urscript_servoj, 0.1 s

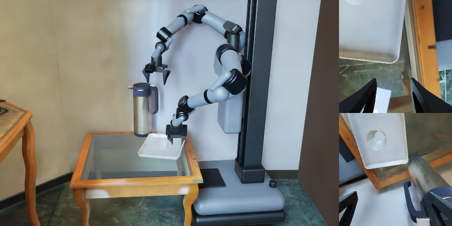R joints -117 35 -96 -101 76 65 -35, 362 -91 363, 3 -2 -100, 90 -44 3, 89. L joints -43 74 -75 -130 1 26 -45, 279 131 112, -8 -35 -93, -99 16 2, 41. Camera 493 1797 880, -10 -93 -34, -99 11 0
servoj([-2.0501, 0.6096, -1.6727, -1.7555, 1.3347, 1.1264, -0.6146]) # right
rq_move(2) # right
servoj([-0.7588, 1.2909, -1.3097, -2.2734, 0.0192, 0.4545, -0.7809]) # left
rq_move(138) # left

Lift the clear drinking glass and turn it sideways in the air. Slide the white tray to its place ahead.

servoj([-1.9987, 0.5796, -1.6960, -1.8147, 1.3339, 1.0542, -0.5488]) # right
servoj([-0.6835, 1.2556, -1.2873, -2.1983, 0.0201, 0.3219, -0.7609]) # left
rq_move(137) # left
